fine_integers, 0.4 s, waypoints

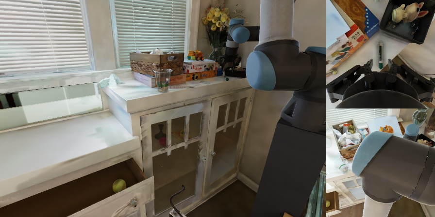R 474 -425 457, 14 -22 -97, -83 -56 1, 50. Camera -3 688 637, 64 -67 -38, -72 -70 0
47428,-42521,45679,26446,-13999,3456,5037

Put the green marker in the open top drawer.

48828,-44892,41345,26376,-14139,3409,5029
